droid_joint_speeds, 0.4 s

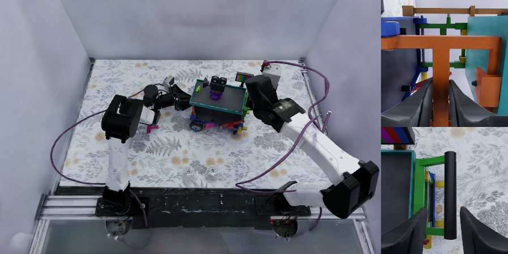R joints 32 72 68 -36 38 28, 332 -206 241, 83 -22 -51, -25 -97 0, 32. L joints -16 129 62 66 56 -90, 419 24 118, 32 -95 0, 0 0 100, 14. Camera -194 36 937, 50 1 -86, 0 -100 -1

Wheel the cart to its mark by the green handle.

[-0.07, 0.01, -0.07, 0.12, -0.05, -0.06, 0.65, 0.00, 0.00, 0.00, 0.00, 0.00, 0.00, 1.00]
